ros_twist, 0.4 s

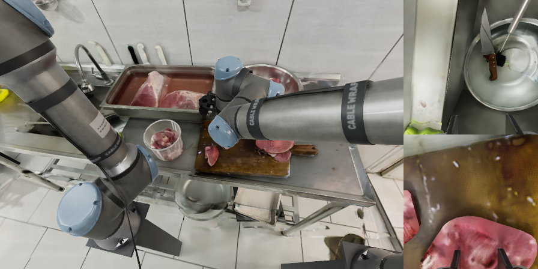R 390 68 308, 0 0 -100, 99 -11 0, 40. L 380 765 424, -7 -19 -98, 98 19 -10, 51. Camera -51 21 919, 56 19 -81, 20 -98 -10

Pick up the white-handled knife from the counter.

right_twist: {linear: {x: -0.015, y: -0.084, z: 0.115}, angular: {x: -0.01, y: 0.00, z: 0.00}}
right_gripper: {position: 0.046}
left_twist: {linear: {x: 0.000, y: 0.000, z: 0.000}, angular: {x: 0.00, y: 0.00, z: 0.00}}
left_gripper: {position: 0.051}
